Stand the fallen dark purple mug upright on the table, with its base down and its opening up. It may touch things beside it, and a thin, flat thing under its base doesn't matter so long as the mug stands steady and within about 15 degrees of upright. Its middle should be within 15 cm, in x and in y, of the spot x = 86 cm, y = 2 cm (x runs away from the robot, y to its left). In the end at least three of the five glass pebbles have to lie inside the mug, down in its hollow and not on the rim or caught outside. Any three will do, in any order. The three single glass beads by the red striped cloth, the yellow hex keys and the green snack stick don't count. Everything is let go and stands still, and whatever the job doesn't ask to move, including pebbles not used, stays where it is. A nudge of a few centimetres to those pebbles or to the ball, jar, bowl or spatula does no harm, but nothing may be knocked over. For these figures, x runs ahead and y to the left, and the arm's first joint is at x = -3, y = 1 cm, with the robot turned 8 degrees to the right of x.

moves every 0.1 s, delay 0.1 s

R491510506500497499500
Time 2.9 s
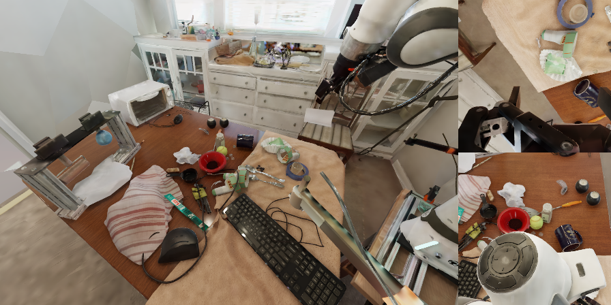C542 R590567401505593535414522453088e680497303

R482521512500493499500
R474530518500490498500
R470535523500488497500
R468536524500488497500
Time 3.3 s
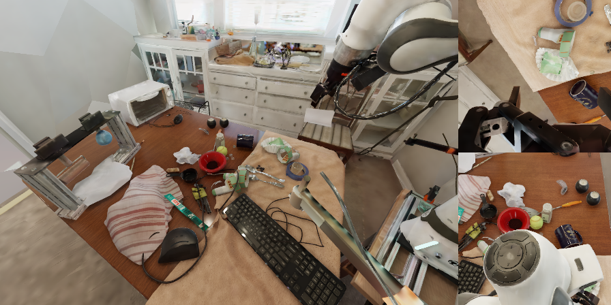C542 R585574404503594535418522448088e677496307

R467534525500488497500
R465531526500487498500
R464529527501487498500
R464529527501487498500
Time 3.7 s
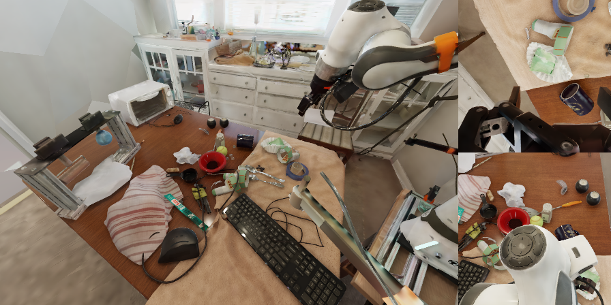C542 R577585409501594535425524439088e670497317

R464530527501487497500
R464530527500487497500
R463530527500487498500
R462530527500487498500
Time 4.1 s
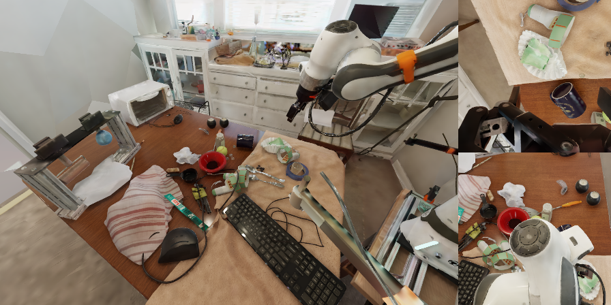C542 R569595415500594534433525430088e663500327

R462531528501487498500
R462531528501487498500
R462532527501487498500
R462532527500488498500
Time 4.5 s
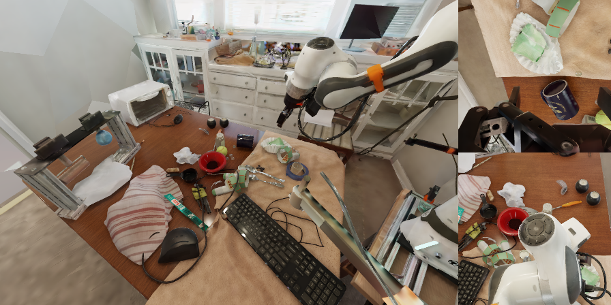C542 R561604421498594534441527424088e656504336

R462531527500488498500
R461531527501487498500
R460531527501487498500
R460532527501487498500
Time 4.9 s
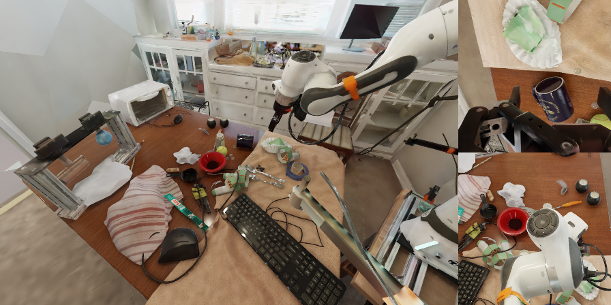C542 R552616427496594533452527417088e648511347

R460532528501487498500
R459533528501487498500
R460533529501487498500
R460533529501487498500
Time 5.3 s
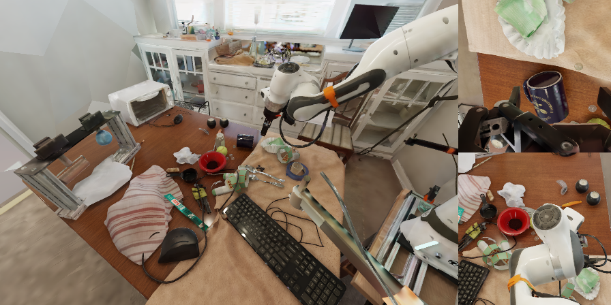C542 R543626433495595531463527411088e641521355

R460533529502487498500
R462531528502488499500
R469523523502491499500
R472519522502492499500
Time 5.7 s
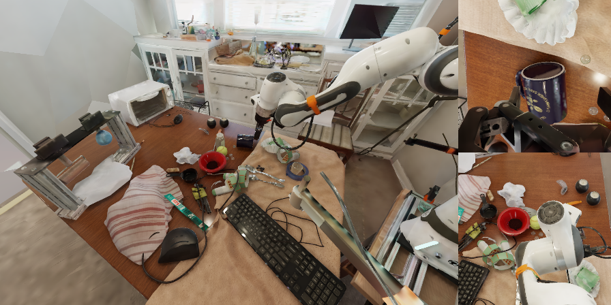C542 R535636439492595530473527408088e635531362

R475514520502493499500
R478512518502493498500
R481511516502494498500
R484509514502495498500
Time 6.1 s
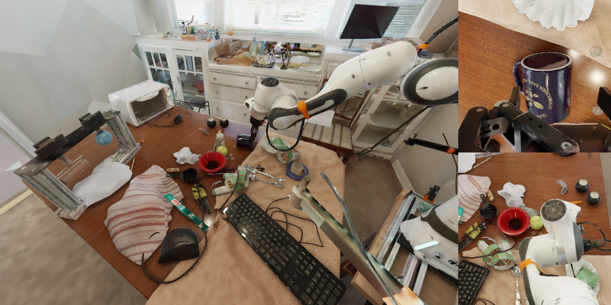C542 R530641442491595530478527406088e632539365

R486507512502496498500
R488506511502496498500
R489505510502497498500
R490505509502497498500
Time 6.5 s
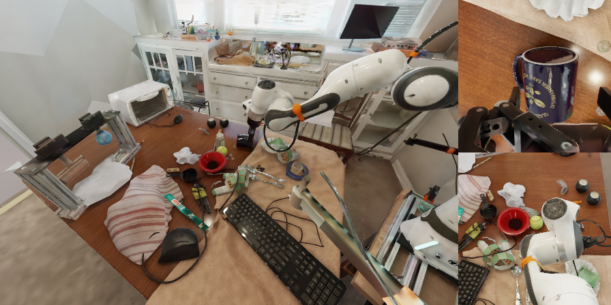C542 R527643444490595530481527406088e630543366

R490504509502497498500
R492502508502497498500
R494500507502498498500
R495499506502498498500
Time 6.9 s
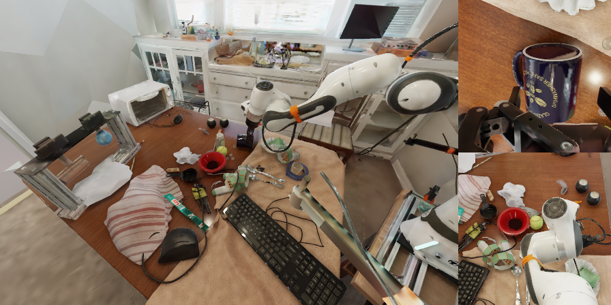C542 R526645445489595530483528405088e628546367

R496498505502499498500
R497498504
R497498504
R497498503
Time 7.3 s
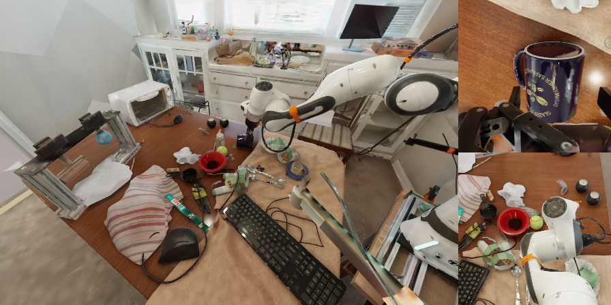C542 R525645446490595530483528406088e628547367

R498499503
R500500502
R501501502
R501501502
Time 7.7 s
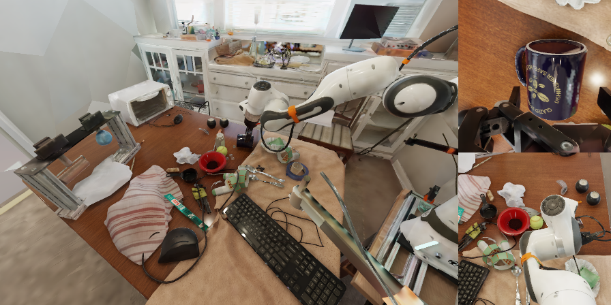C542 R524645446491595531484529406088e627548366

R501500501
hold
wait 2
R496510504500498500500
R492521509500497500500
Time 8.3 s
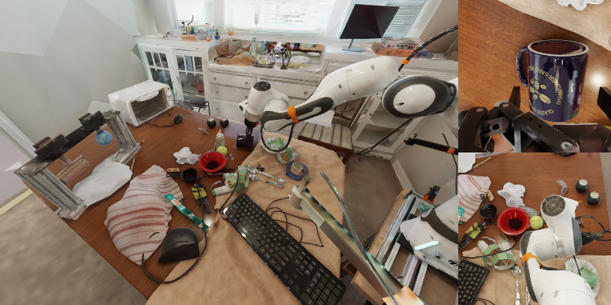C542 R524645447491595531485530406088e627549367

R491528511
R491532512
R492529512
R493524511
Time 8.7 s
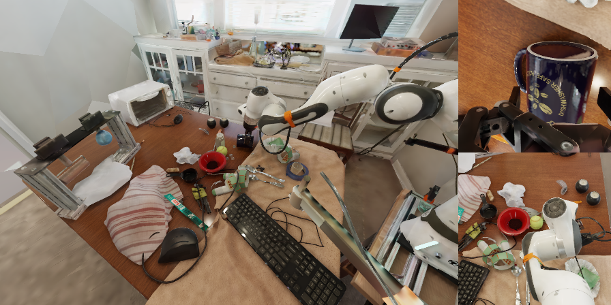C542 R523653449491595531487529405088e625555368

R493519510
R493516509
R493514509
R494513508
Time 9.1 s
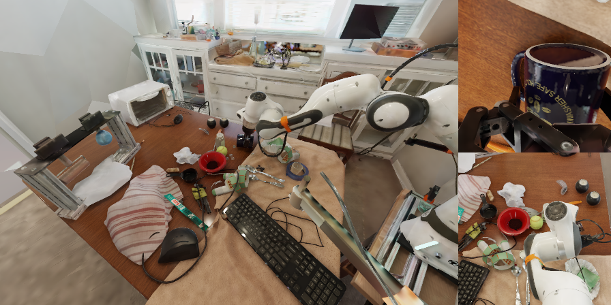C542 R522659451491595531487529405088e623562368

R496510507500500501477
R497506505500500501477
R498502504500500501480
R499502503499501501482
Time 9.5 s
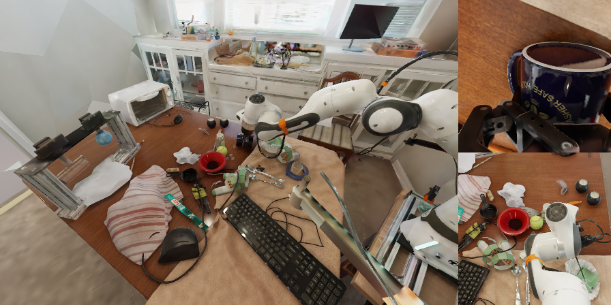C542 R522661452491595531487530405083e622565368

R499502502499501501482
R499502502499501501482
R499502501
R500502500
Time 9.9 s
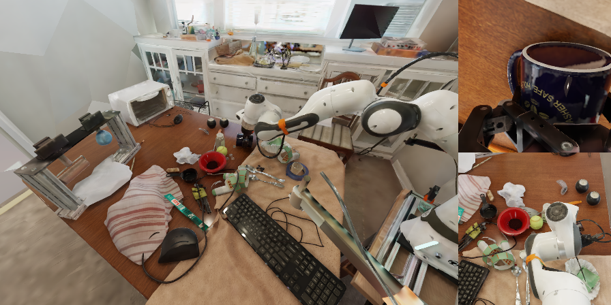C542 R521661453491594531487530406083e622566369

R500502499
R500502498
R500485498499494500490
R501467499499488500490
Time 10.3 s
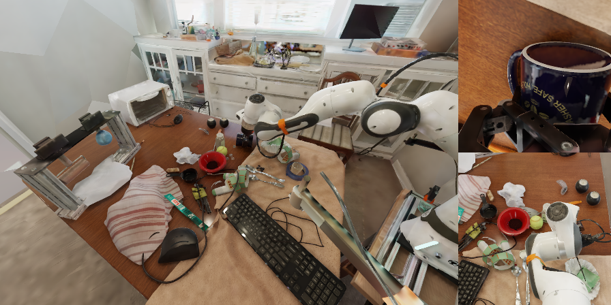C542 R521661453490594531488530405083e623566369

R501467499499481501490
R502469499499477501490
R504475497499474501490
R504482495500472501490
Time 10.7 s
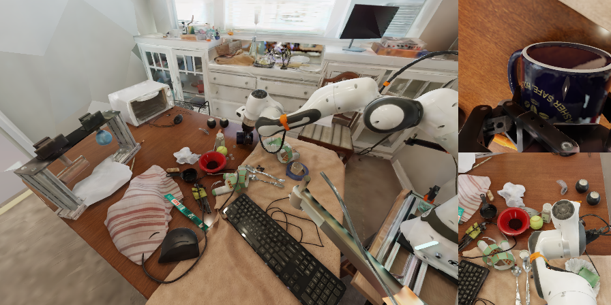C542 R521657454486595528504529404083e625564371

R503485493500471501490
R502485492500471501490
R501483492500471502490
R499483492500471502490
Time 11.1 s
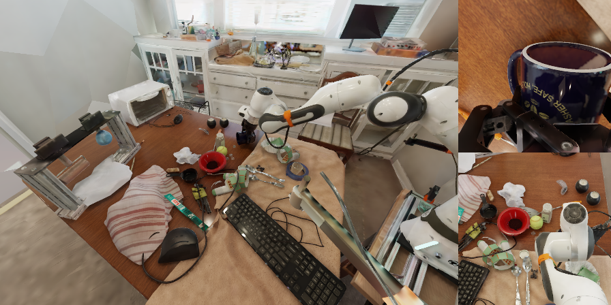C542 R522657455479595522534528410083e629563374

R499483493500471503490
R498485493500470503490
R497487493500470503490
R497488493500471502490
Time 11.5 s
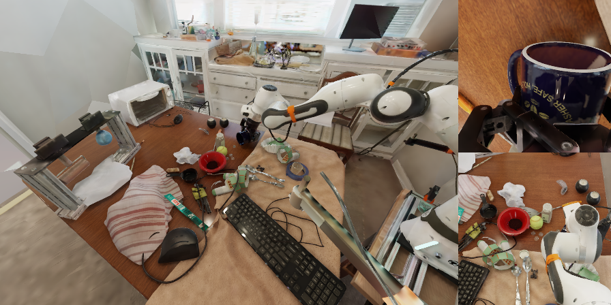C542 R523656455474595515556528422083e633563377

R496488494500471502490
R494487495500471502490
R493492497500475503490
R492498499500479503490
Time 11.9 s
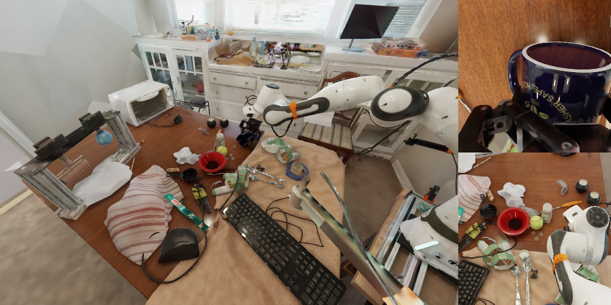C542 R525657454471595505578527443083e635567379

R492503499500484503490
R491505499500488503490
R490503499500491503490
R490500498500494503490
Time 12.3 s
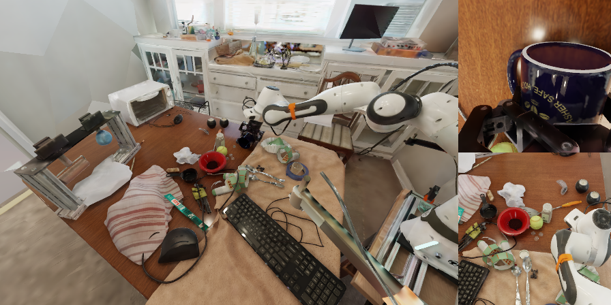C542 R525661454469595501584528454083e635571380

R491499496500496502514
R491499495500497501505
R492499494500498501505
R492497495
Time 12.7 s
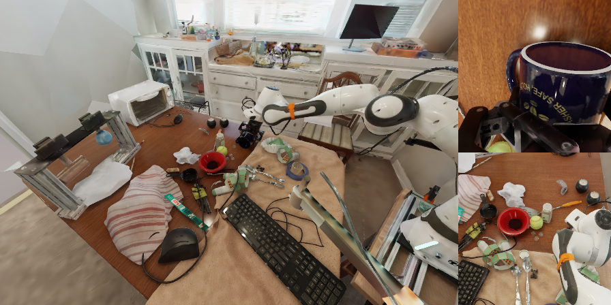C542 R525662454469595500585528456087e635573380

R492493496
R492491497
R493491497
R495493498
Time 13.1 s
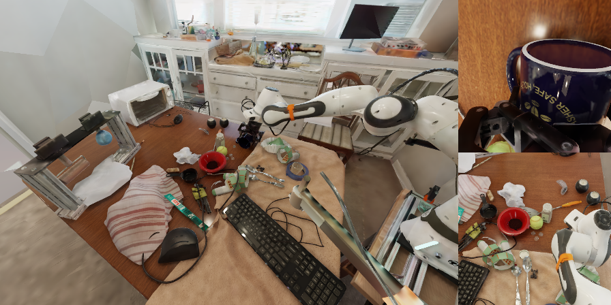C542 R523662454468595500586529457088e634574380

R498496499
R499497500
R500497500504501498500
R500497499507502496500
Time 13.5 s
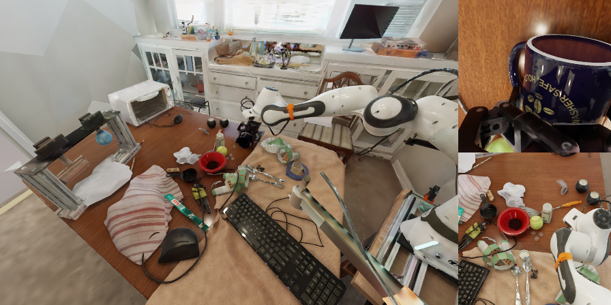C542 R523661453468595499586529457088e634573379

R500497499514505493500
R503497499520507490500
R505497497524509487500
R508497496525509486500
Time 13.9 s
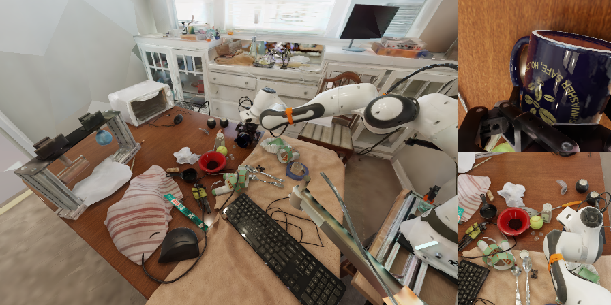C542 R520660453473595514586530458088e630570376

R511496497525510486500
R513496498525510487500
R514497501525510488500
R515499502525510488500
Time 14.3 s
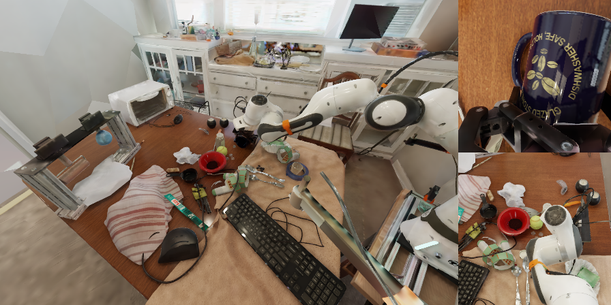C542 R519659452488591539586529459088e624564370

R515501503525510488500
R516501502525510488500
R515501503525510488500
R514501504526510488500
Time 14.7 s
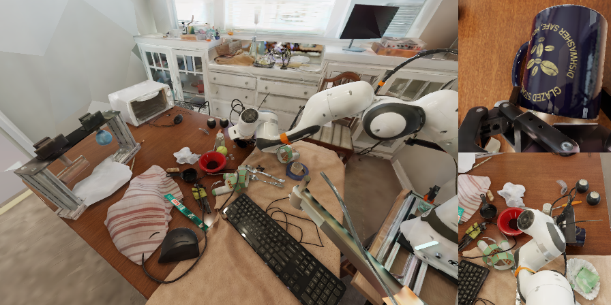C542 R520659451502580559586528458088e617564362

R511501505519508492500
R507503507513505496500
R507505510507503499500
R508506513505502500500
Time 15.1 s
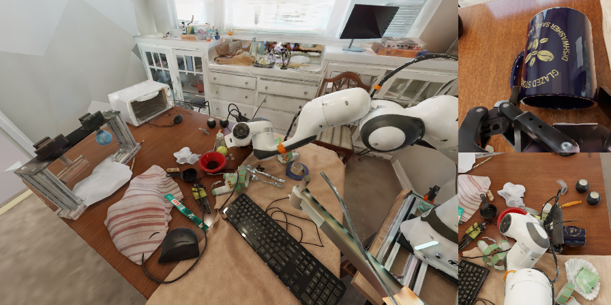C542 R521658449510572569586528458088e613565356

R509506512504502500500
R507507509504502500500
R506508506
R503506503
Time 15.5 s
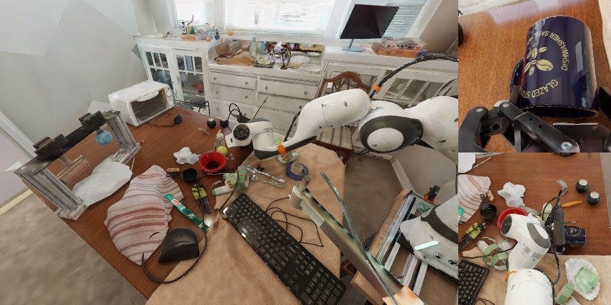C542 R522658452511570571586529458088e613566357

R501503501
hold
hold
hold
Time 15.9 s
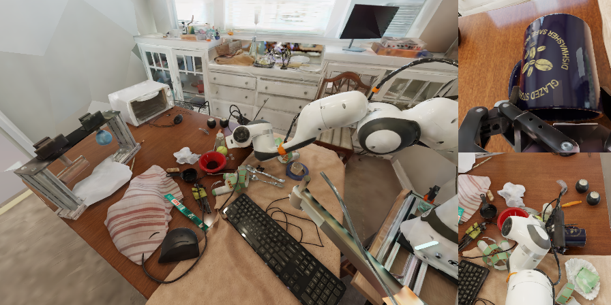C542 R523659452512569572585530457088e613567357

hold
R500500499499499500477
R500500499499499500477
R500500499499499500480
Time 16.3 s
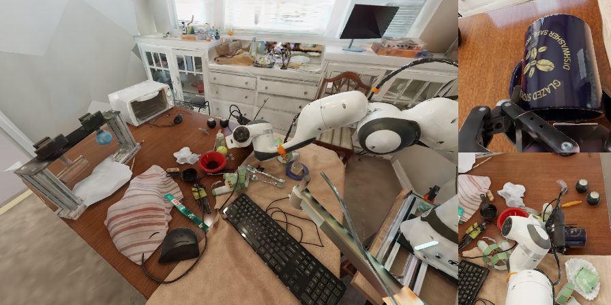C542 R523659453512569572585530457084e613567357

R500500499499499500482
R500500499499499500482
R500500499499499500482
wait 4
R500490499496501503490
R500479499492503507490
R500472499487505512490
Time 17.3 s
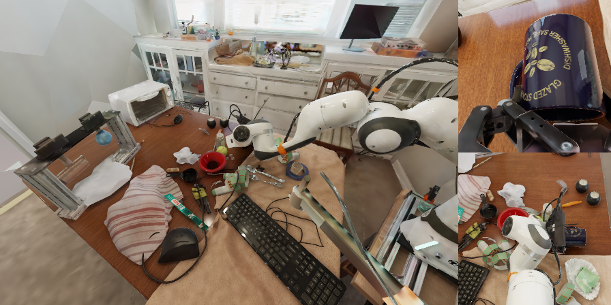C542 R522659453510571570584531456083e614566358

R502467499484507515490
R503467499482508516490
R504471497482508516490
R503476495481508516490
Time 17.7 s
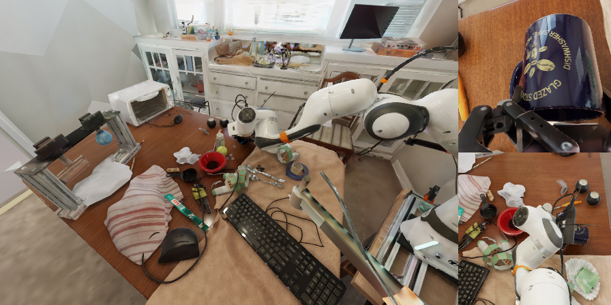C542 R521651454502582557575536445083e619560363

R502479494481508517490
R502482494481508517490
R502484494481508517490
R502486495481508517490
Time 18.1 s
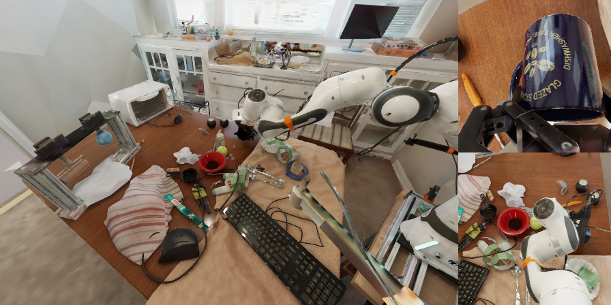C542 R521647454489591540563537432083e626555369

R501488495481509517490
R500490495481509517490
R499491495482508517490
R498492495482508518490
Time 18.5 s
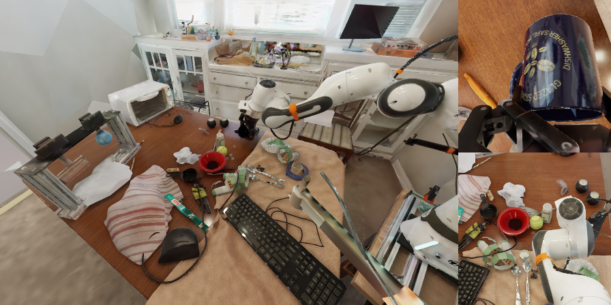C542 R522644454475594524549533420083e633554374

R498494496481508518490
R497497497481508518490
R496500498481508519490
R495503499481508519490
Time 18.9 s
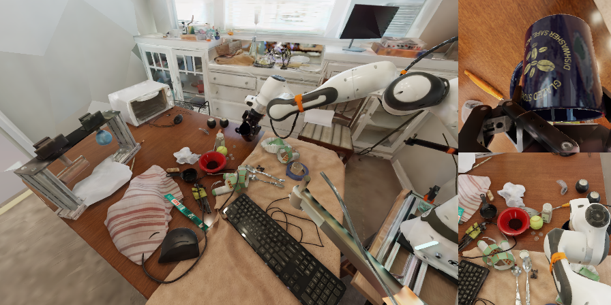C542 R522643453460591509537525411083e640554379

R494506499481509519490
R494506499480509520490
R493506499480509520490
R493508500481508519490
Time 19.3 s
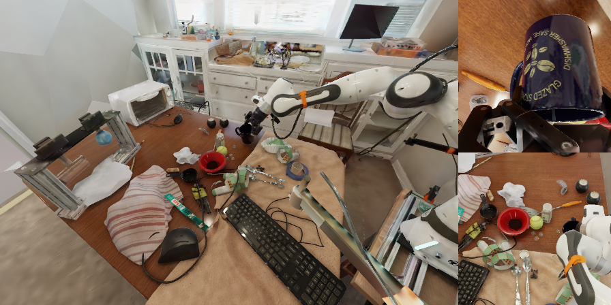C542 R522644453444583497525513404083e647559384

R493510501483508518490
R492510501487506514490
R492510500491504510490
R492509499494503507490
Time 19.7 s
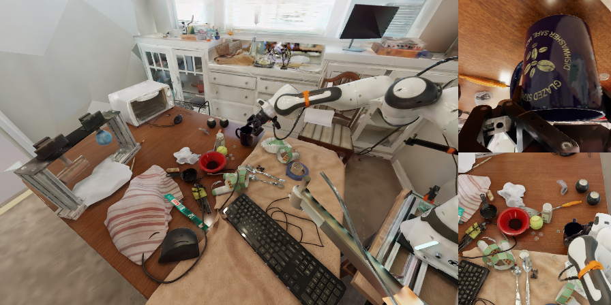C542 R522647453433573490518503402083e652565388

R492508500495502505490
R493508500496502504490
R494506502497502504490
R494504503498502503490
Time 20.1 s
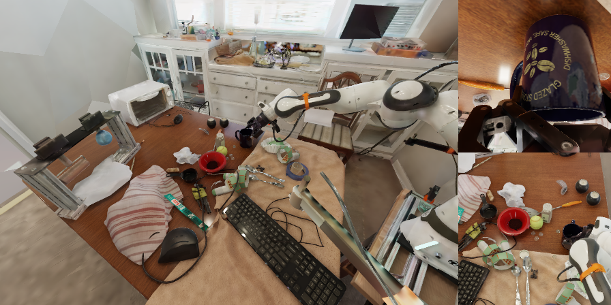C542 R521649452431571489517501401083e653568388

R495502503498501503490
R495500503498501502490
R495500503498501502490
R495500503
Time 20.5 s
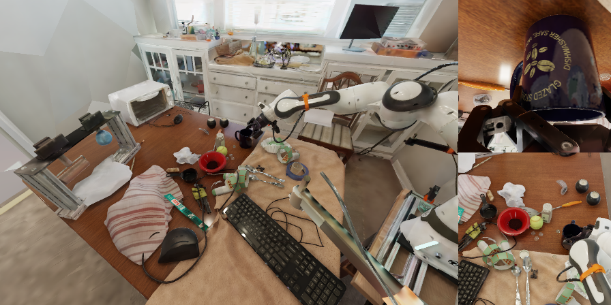C542 R521650452430570489516501401083e653569389

R495501503
R496502502
R496502501
R497501500
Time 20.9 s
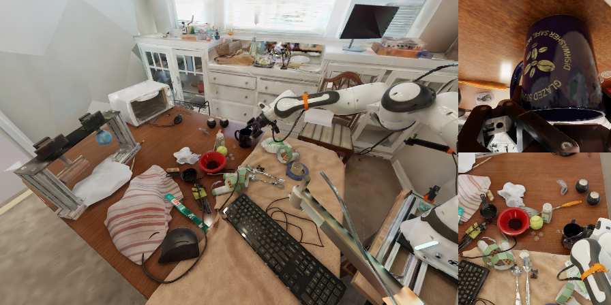C542 R520650453429569489515500401083e652570388

hold
hold
R502501499
R503501500
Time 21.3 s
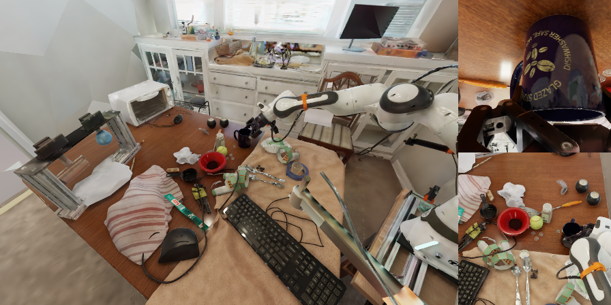C542 R519650453428569489515500401083e651571388

R503501500
R503501500
R502501500
R502501500
R502501500
R501500500
R500500500
R500500500500500500514
R500500500500500500505
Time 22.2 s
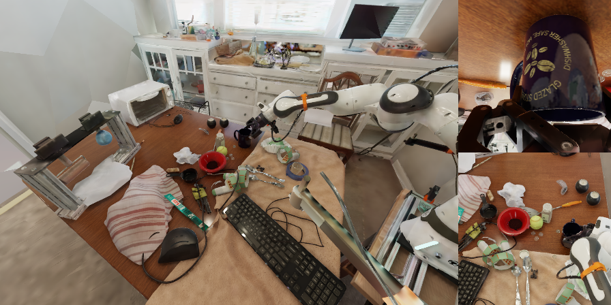C542 R519650453429569488516499401083e651571388

R500500500500500500505
hold
hold
hold
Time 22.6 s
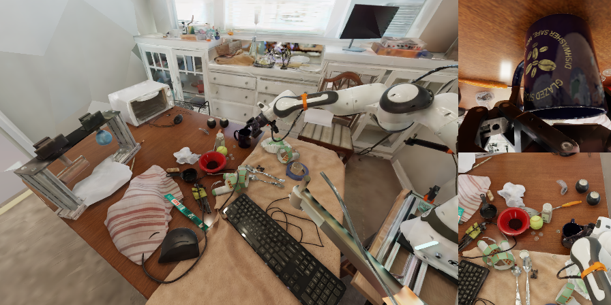C542 R519650453428569488516500401088e652570388

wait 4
R504489500
R508478501
R512467501
R516460500
R517456497498506493500
R518454495496511487500
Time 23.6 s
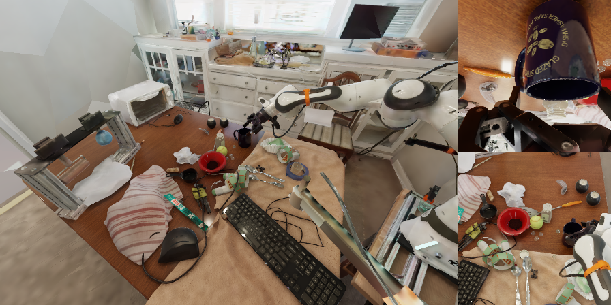C542 R521640456428569490515501401088e652564387

R518465484495516481460
R519478477495518477460
R522497466495519475460
R524512459496520475460
